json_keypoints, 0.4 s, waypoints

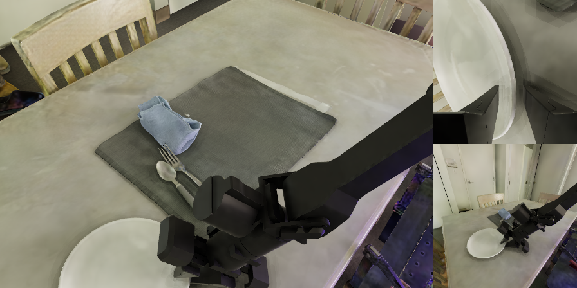R 391 341 20, 49 43 -76, -57 -50 -65, 24. Camera 187 510 569, 46 -54 -71, -76 -65 0
{"arm": {"points": [331.8, 289.7, 110.5, 403.3, 352.3, 34.0, 378.2, 330.3, 5.3]}}

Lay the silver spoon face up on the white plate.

{"arm": {"points": [304.3, 265.3, 153.7, 377.1, 329.1, 79.7, 353.4, 308.4, 50.8]}}
